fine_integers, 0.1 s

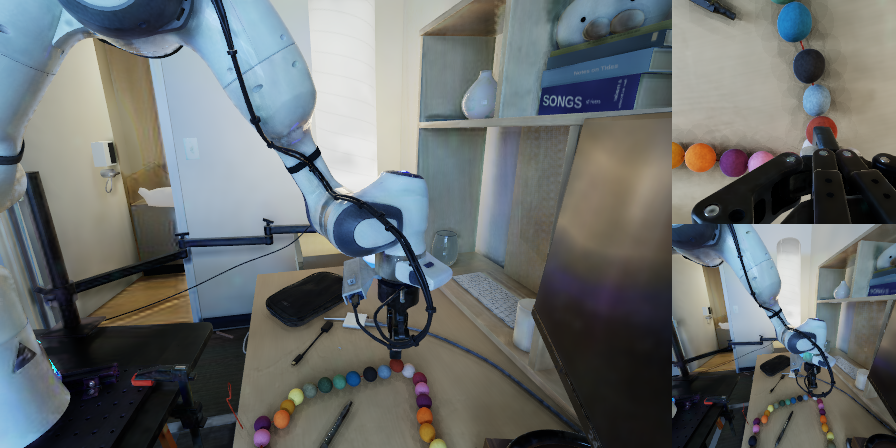R 586 138 39, -3 -1 -100, 11 99 -1, 0. Camera 452 -386 456, 5 96 -28, 100 -6 -3
58613,13808,3856,-1692,-31113,119,15

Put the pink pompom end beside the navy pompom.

59299,14348,2646,-2149,-31343,-29,94
